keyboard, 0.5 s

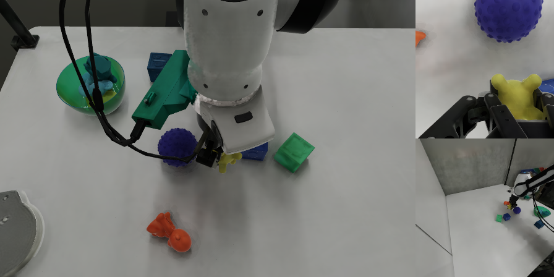R 22 460 209, 0 100 -2, 40 2 92, 39. Camera 556, 0 89 46, 100 0 0

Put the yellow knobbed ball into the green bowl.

> f1 x38
